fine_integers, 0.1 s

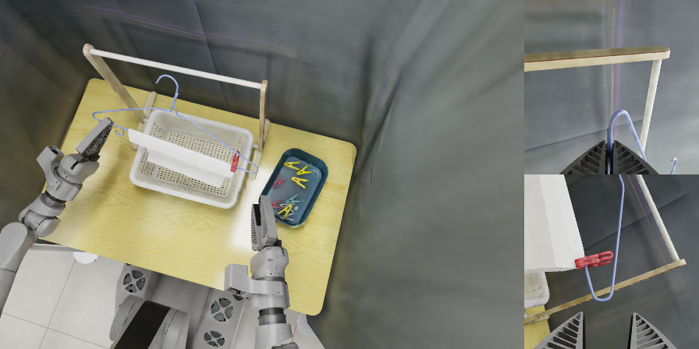R 416 -255 379, 89 36 -28, 40 -32 86, 40. L 514 199 330, 87 -38 30, -32 3 95, 3. Camera 299 -293 1247, 21 6 -97, 29 -96 0
41557,-25512,37921,16273,15085,15620,4031,51371,19883,32998,11578,6739,10815,316

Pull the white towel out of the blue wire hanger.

42028,-25399,38113,15609,15672,15297,3165,51954,18340,34750,11495,6402,10818,0
